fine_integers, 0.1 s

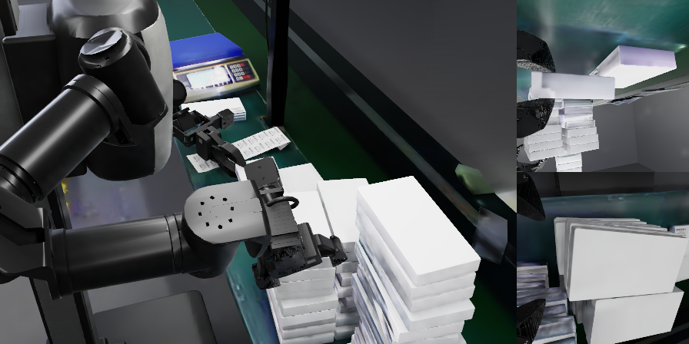R 248 -386 227, 38 39 -84, 93 -17 34, 92. L 299 189 60, 45 -88 -16, -1 -18 98, 30. Camera -41 -1039 926, 25 79 -57, 95 -30 0
24784,-38645,22659,-22040,-19982,-8806,9221,29947,18929,5983,17155,3359,4184,3049

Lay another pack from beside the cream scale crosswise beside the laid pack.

24797,-38622,22669,-22034,-19990,-8811,9215,30281,18813,4751,17099,3325,4089,1671
